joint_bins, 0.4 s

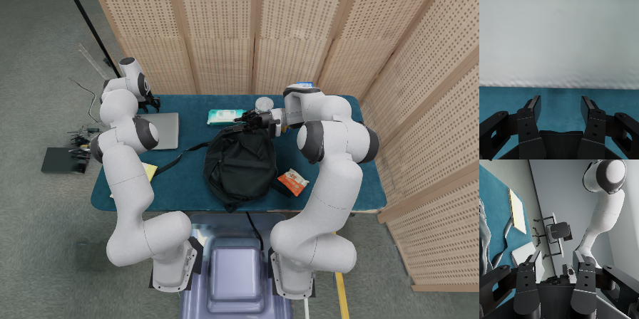R joints -14 35 16 -110 73 89 95, 527 11 215, -24 97 -1, 22 6 97, 40. L joints 25 59 -10 -61 9 118 144, 725 498 48, -3 -2 -100, -11 99 -2, 50. Camera -128 -40 1134, 46 3 -89, 5 -100 -1

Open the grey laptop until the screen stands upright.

128 128 128 128 128 128 128 121 128 130 128 126 128 133 128 149
